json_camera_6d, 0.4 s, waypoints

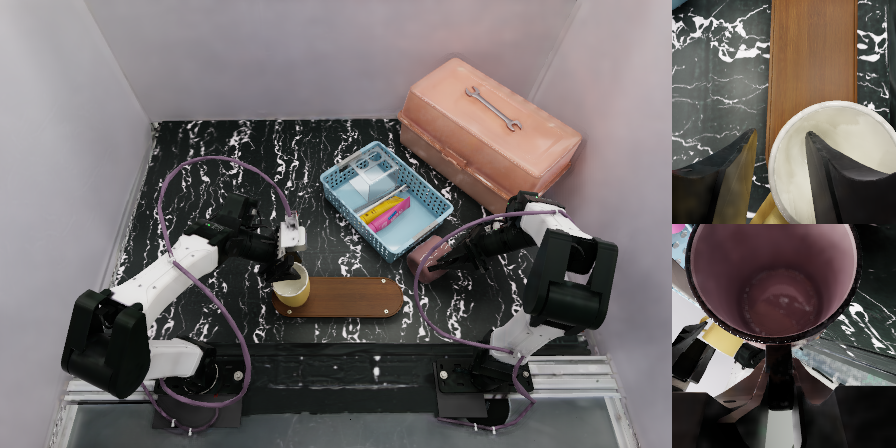R 250 87 938, -69 29 67, 48 87 12, 14. L -86 95 907, 83 28 49, 2 85 -53, 36. Camera 943, 0 -51 -86
{"right": {"position": [0.250, 0.087, 0.938], "rotation": [0.542, -0.406, 0.736, 0.481, 0.868, 0.124], "gripper": 0.014}, "left": {"position": [-0.086, 0.095, 0.907], "rotation": [0.561, -0.445, -0.698, 0.020, 0.850, -0.526], "gripper": 0.036}}

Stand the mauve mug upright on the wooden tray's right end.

{"right": {"position": [0.250, 0.087, 0.938], "rotation": [0.541, -0.407, 0.736, 0.482, 0.867, 0.125], "gripper": 0.000}, "left": {"position": [-0.086, 0.095, 0.905], "rotation": [0.562, -0.452, -0.693, 0.023, 0.846, -0.533], "gripper": 0.036}}
